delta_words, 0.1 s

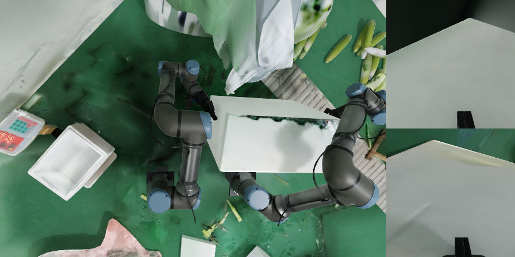R 858 1104 -84, -52 71 -47, -4 -58 -82, 0. L 245 1110 -50, 46 -43 -77, -3 87 -50, 1. Camera 1441, 11 99 -10, 99 -11 0

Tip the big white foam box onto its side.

R right 35 down 24 near 10 tipnear 8 cw 3 tipleft 1 open 1 L right 40 down 23 away 14 tipnear 8 cw 2 close 1
